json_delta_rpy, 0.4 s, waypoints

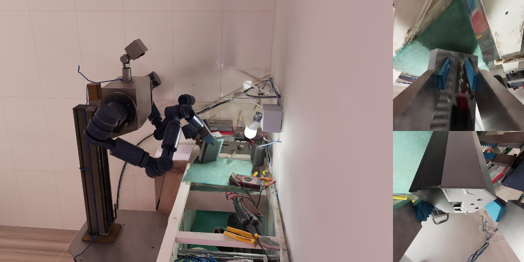R 430 42 159, 39 62 -68, -51 76 41, 59. L 381 124 64, 43 -37 -82, 66 75 1, 25. Camera 526 -1714 845, -10 93 -34, 99 10 0

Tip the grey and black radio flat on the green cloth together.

{"right": {"position": {"x": 13.0, "y": -19.3, "z": -7.2}, "rotation": {"roll": 8.2, "pitch": 5.3, "yaw": 0.2}, "grip": 0.21}, "left": {"position": {"x": 4.8, "y": -8.5, "z": 5.7}, "rotation": {"roll": -0.3, "pitch": 0.4, "yaw": 0.8}}}
